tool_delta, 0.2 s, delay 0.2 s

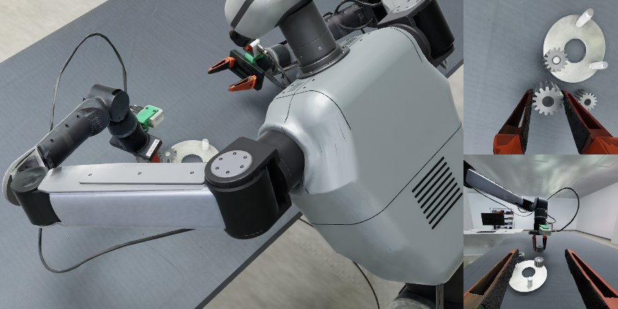R -19 1067 1145, -74 -22 -64, -65 0 76, 63. L -190 1158 986, 22 96 20, 86 -9 -50, 42. Camera 1218, 0 76 65, 100 0 0

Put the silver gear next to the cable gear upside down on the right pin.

R500500500500500500501 L511497465478523486458
